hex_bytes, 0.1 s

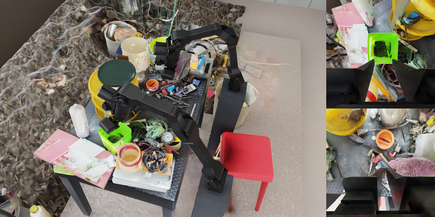R 29 1026 1058, -16 99 4, 22 0 98, 6. L -192 967 690, -26 96 12, 67 9 74, 43. Camera 1157, 0 78 63, 100 0 0

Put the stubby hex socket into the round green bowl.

83A8F075E7FC816869FFF800800800800800800800
